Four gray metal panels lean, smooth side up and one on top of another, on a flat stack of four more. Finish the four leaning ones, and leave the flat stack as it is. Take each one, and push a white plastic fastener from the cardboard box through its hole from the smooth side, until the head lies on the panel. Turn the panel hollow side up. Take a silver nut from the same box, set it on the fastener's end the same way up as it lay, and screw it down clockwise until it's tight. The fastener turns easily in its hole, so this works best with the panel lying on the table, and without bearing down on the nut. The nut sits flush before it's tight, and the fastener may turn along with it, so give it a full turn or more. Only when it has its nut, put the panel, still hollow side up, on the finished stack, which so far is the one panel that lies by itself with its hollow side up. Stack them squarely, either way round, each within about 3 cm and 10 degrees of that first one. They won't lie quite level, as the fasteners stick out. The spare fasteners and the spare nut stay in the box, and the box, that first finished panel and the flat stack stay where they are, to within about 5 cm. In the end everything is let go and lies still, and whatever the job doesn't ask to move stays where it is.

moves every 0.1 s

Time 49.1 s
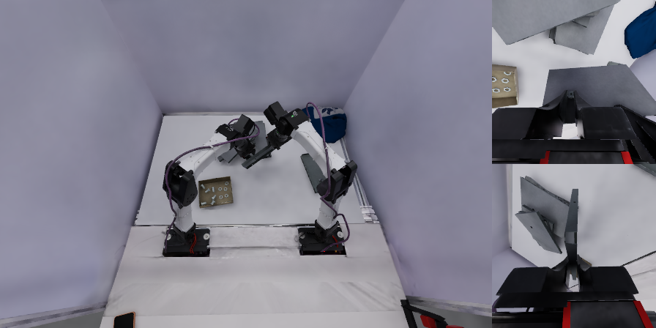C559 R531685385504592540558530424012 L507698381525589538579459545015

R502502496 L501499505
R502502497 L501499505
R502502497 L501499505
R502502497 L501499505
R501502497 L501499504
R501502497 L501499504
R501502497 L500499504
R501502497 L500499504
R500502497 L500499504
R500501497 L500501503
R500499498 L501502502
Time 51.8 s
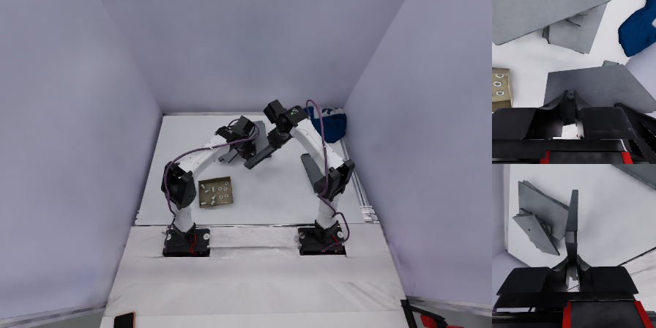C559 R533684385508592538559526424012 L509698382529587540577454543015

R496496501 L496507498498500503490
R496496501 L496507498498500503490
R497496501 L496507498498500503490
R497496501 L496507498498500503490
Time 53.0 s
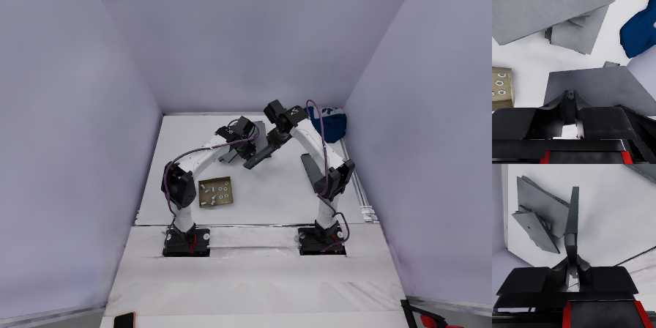C559 R531684385506593537559527424012 L508699382528587540578455544015

R501497502 L499504499
R502497502 L499504498
R502497502 L499504498
R502497502 L499503498
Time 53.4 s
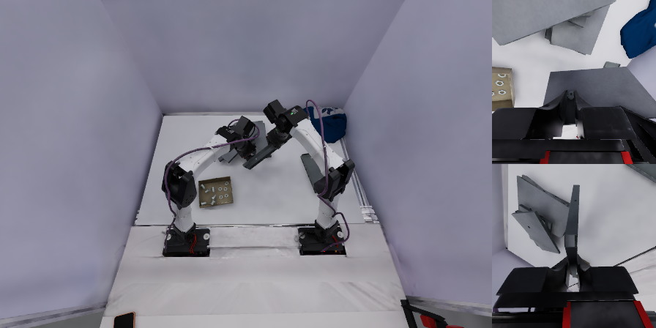C559 R531684385505593537559527424012 L508699382527587540578455544015

R501497502 L499503498
R501497502 L499503498
R502498502 L499502498
R501498503 L500501497
R500499504 L501501496
R499499505 L502500495
R499500506 L503499495
R498501507 L504498494
R497501508 L504497493
R497501508 L504497493
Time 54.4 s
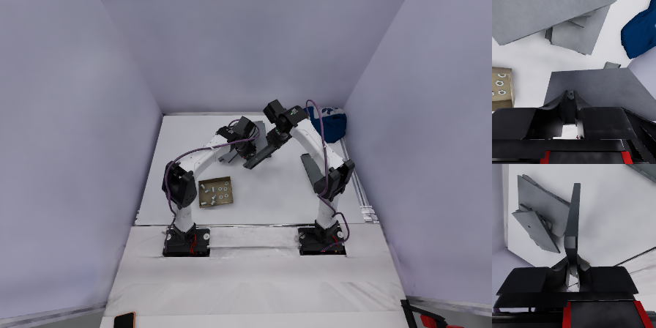C559 R531684385505593537560527425012 L508699382527587540578456544015

R497502508 L504498494
R497503507 L503498493
R498503507 L503499493
R498503507 L503499493
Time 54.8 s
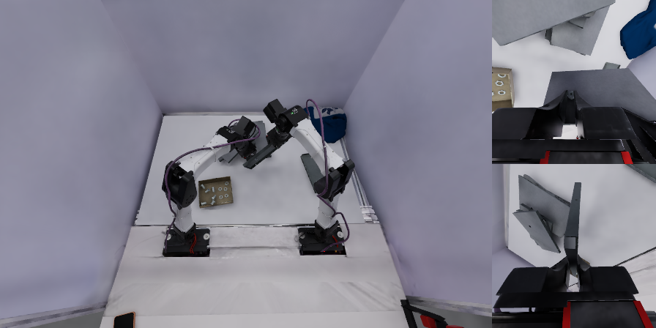C559 R531683385505593537560527425012 L508699382527587541578456544015

R498504507 L503499493
R498503507 L503499493
R499503506 L504499492
R499503505 L505499491
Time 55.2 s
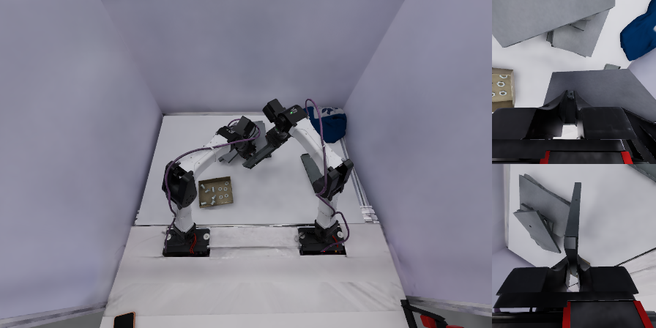C559 R530683386505593537560527425012 L508699383525587542578456545015

R500503504 L505498491498502498490
R500502504 L505499491498502498490
R500502504 L504498492498502498490
R499502504 L504498493498502498490
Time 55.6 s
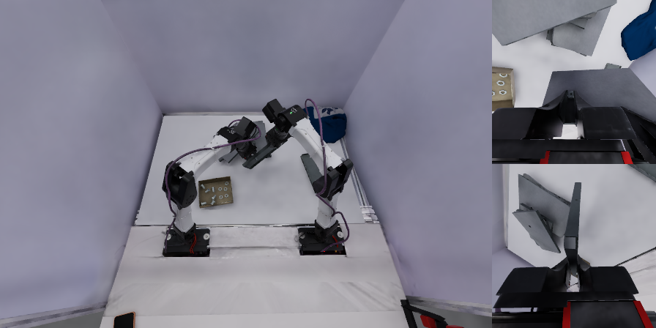C559 R530684386505593537560527425012 L508699382525588541578457545015

R499502504 L503498495
R499502504 L503498496
R500501504 L502498497
R500501504 L502498498
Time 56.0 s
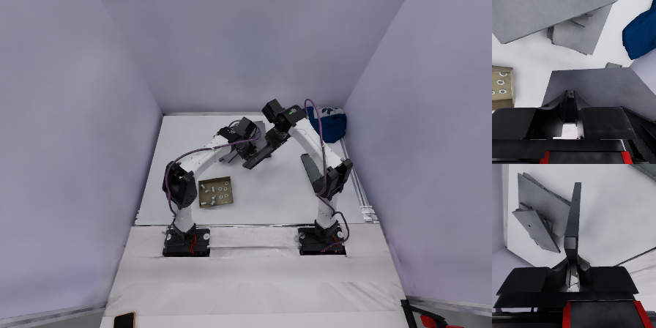C559 R530684385505593537560527425012 L508699381525588540578457545015

R500501504 L502497498
R500500504 L502497498
R500500503 L502497499
R500500503 L502497499
R500500503 L501496499
R500500503 L500495503500500498515
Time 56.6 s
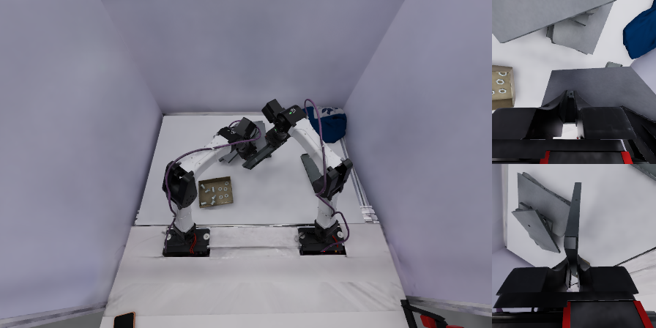C559 R530684385505593537560527425012 L509700381525588540578457545015

R500500503 L498494507501500498515
R500500503 L498493508501500498522
R500500503 L501491512502501498510
R500500503 L501489513503501498507
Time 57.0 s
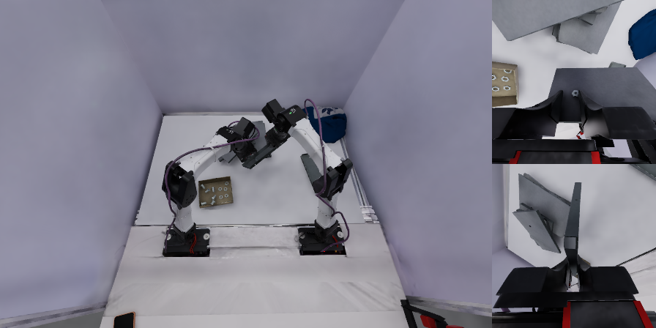C559 R530684386505593537560527425012 L506701380524590537579460547037

L503487514504501497500
L498483518504501497500
L494478522504502497500
L487471529505502497500
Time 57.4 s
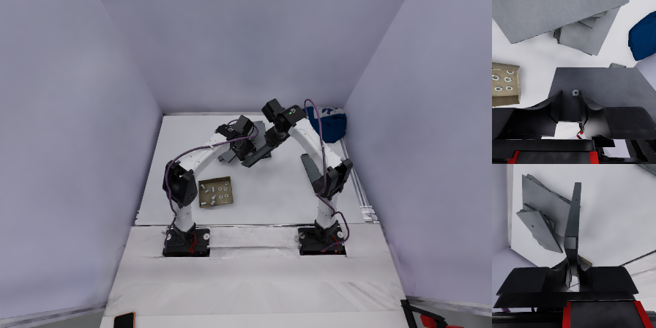C559 R529683387504592539559530425012 L505699381523590536579461547038

R503502498 L481467533505502496500
R502503486501496496490 L477480519502496498500
R501504473502493492490 L475497505500490499500
R501506461502490490490 L474511494498486502500
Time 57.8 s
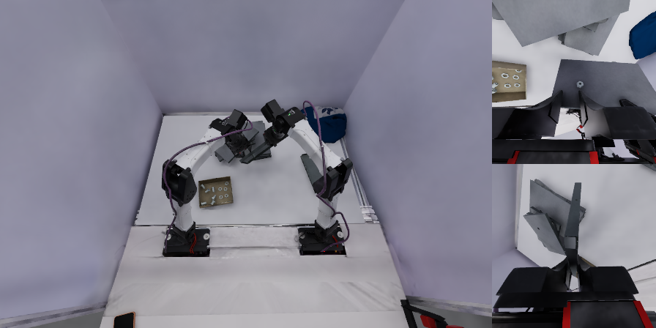C559 R528685389505590544558533426012 L499698380524593529579464550038

R499498452504488489490 L472513488497482502500
R498490451507487491490 L472506493500479501500
R501489452507487491490 L474504497503478501500
R503493453507488490490 L473507498503477502500
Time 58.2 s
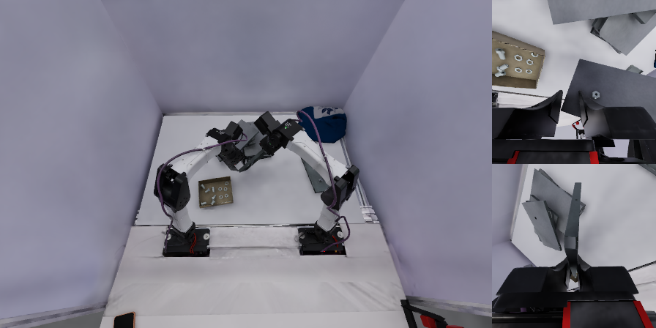C559 R524683379504584553566538435012 L492706368517597518573475564038

R504498454506488488490 L473510499503477502500
R504502455505488486490 L473511501503477503500
R508503464501481481490 L472512502503477503500
R513504474498475475490 L472512503504476504500
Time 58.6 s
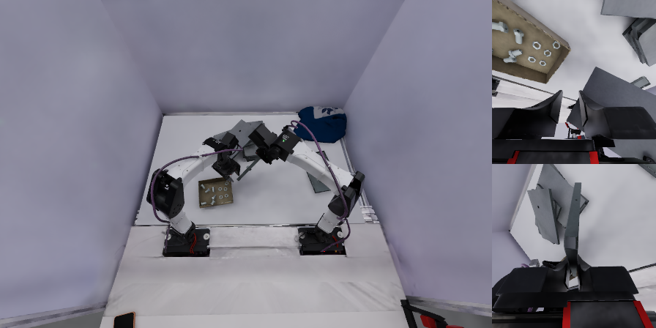C559 R519682371503579561575539446012 L486713357511599509564486576038

R518505481496470470490 L472512504504477504500
R519505483495466466490 L472514503504477504500
R517505484494463464490 L472516504504477505500
R516507483493462464490 L472516505504477505500
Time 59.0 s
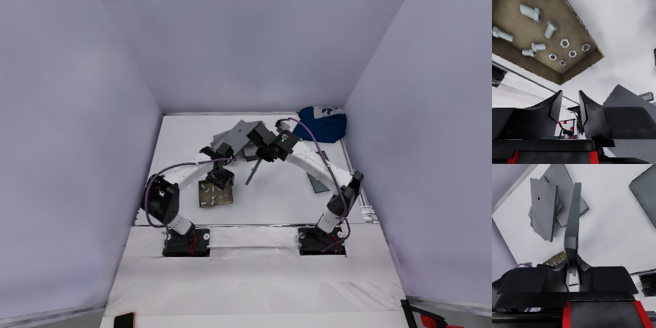C559 R520680372502577564591525467012 L479720346506600500552497585038

R517510481491460461490 L473518506504478505496
R517510479491458459490 L474520506504478505495
R517508480491461461490 L477519509505480504500
R518508479491457458490 L481524513507482503500
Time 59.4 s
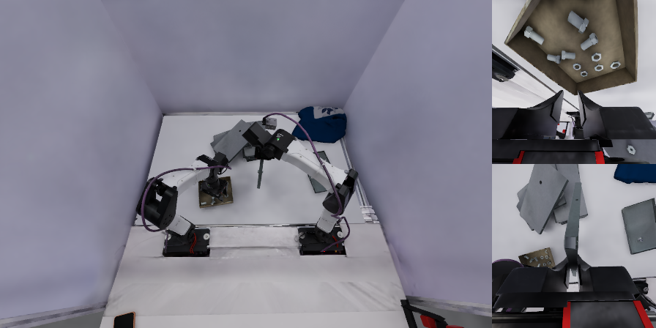C559 R519681372501577564600502496012 L472728337500600490539509592034

R520508479491454454490 L485529517508484502500
R521507480491462460490 L489523523510487502500
R521507481491459458490 L493514529512490502500
R522506482491456455490 L493511534513492504500
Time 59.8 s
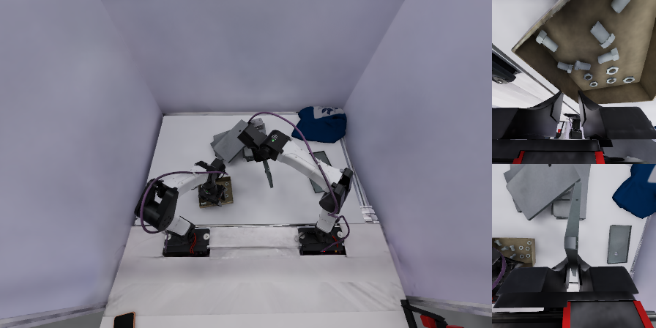C559 R519681372501577564593477527012 L470733334502599487532512594034

R522505482491450450490 L495505537514493503500
R521505482491447448490 L494503534513494503500
R517510470496456452490 L493503533512494504500
R514515459501466458490 L494503532512495504500
